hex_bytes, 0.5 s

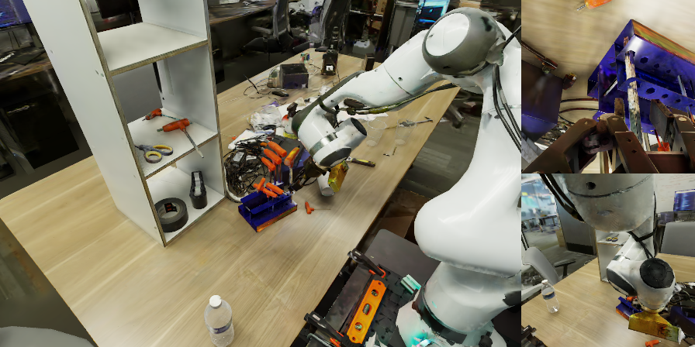R 120 739 805, -47 86 20, -44 -3 -90, 26. Camera 855, 0 65 76, 100 0 0

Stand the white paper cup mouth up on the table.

7F68047EE7F7806808AE2
